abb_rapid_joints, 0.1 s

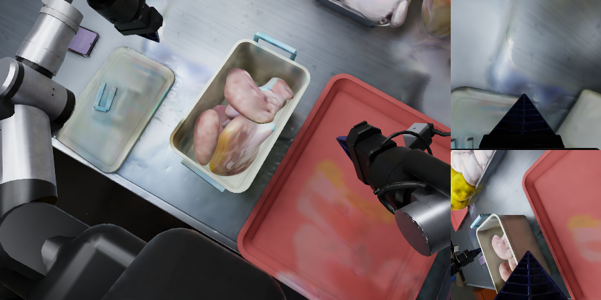R joints -63 -76 35 -117 -89 67 -1, 429 -134 236, 43 41 -81, -41 -71 -57, 0. L joints -57 58 -25 -46 78 83 72, 501 388 73, 23 -23 -94, 40 -86 31, 0. Camera 176 -3 914, 17 10 -98, 49 -87 0
T_ROB_R: MoveAbsJ [-63.5,-75.9,35.4,-117.0,-89.0,67.0,-0.9], vmax, fine, tool0;
T_ROB_R: g_MoveTo 0.0;
T_ROB_L: MoveAbsJ [-57.4,58.1,-25.0,-46.1,78.4,82.8,71.7], vmax, fine, tool0;
T_ROB_L: g_MoveTo 0.0;

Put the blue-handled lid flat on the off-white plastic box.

T_ROB_L: MoveAbsJ [-55.2,57.5,-23.5,-45.2,76.2,84.9,70.7], vmax, fine, tool0;
T_ROB_L: g_MoveTo 0.3;
